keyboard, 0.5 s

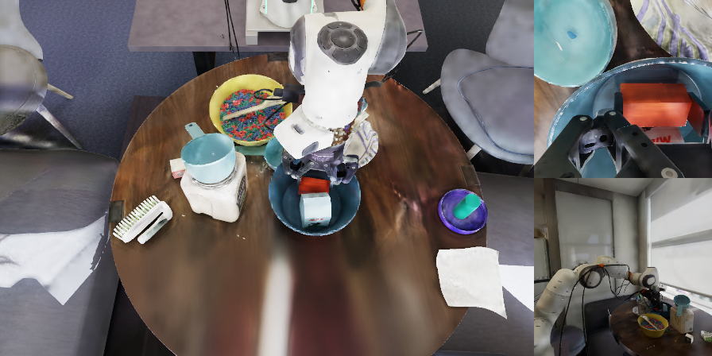R 94 763 370, -2 99 -14, 98 0 -18, 59. Camera 798, 0 89 45, 100 0 0

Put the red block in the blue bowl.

> w1 z14
